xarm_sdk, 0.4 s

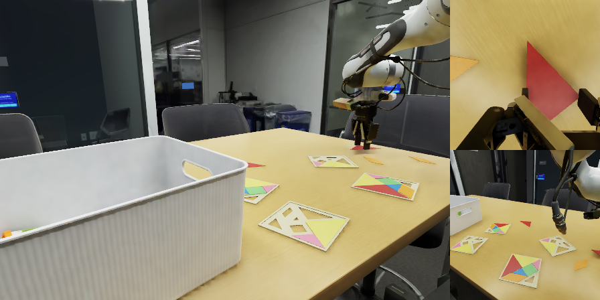R 653 -379 22, 1 -1 -100, 91 -42 1, 59. Camera 26 535 273, 86 -45 -26, -47 -88 -2
arm.set_servo_cartesian([653.2, -379.1, 22.0, 179.2, 0.5, 65.1])
arm.set_gripper_position(571)

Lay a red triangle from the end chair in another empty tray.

arm.set_servo_cartesian([629.9, -324.8, 43.8, 180.1, -0.1, 88.6])
arm.set_gripper_position(178)
